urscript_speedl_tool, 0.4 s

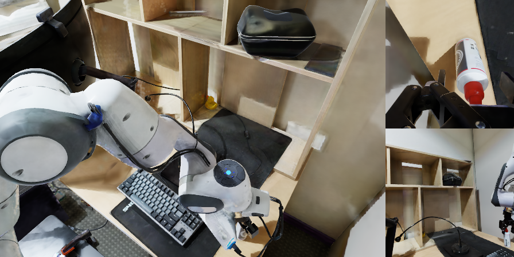R 160 784 400, 23 96 14, -52 0 85, 72. Camera 886, 0 68 74, 100 0 0

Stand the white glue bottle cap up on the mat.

speedl(in_tool([0.001, 0.000, 0.003, 0.00, 0.00, 0.00]), a=5)
rq_move(48)
